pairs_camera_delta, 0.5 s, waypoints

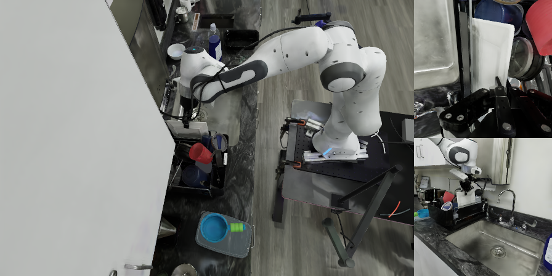R -89 -57 1088, -13 72 68, -13 67 -73, 5. Camera 1324, -10 -46 -88

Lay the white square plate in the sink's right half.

position x=+21 y=-66 z=-131 rotation rx=+3.4 ry=+1.0 rz=-0.2 grip=-5
